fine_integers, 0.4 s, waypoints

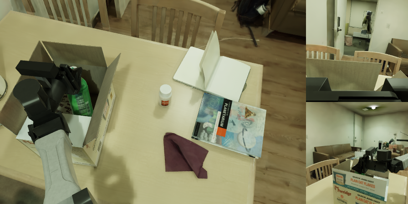R 519 351 251, 100 7 -2, 7 -99 10, 27. Camera 145 0 814, 50 14 -85, 27 -96 0
51949,35073,25092,22144,1935,21871,2664

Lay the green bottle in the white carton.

51869,34182,18755,22512,1678,20906,0
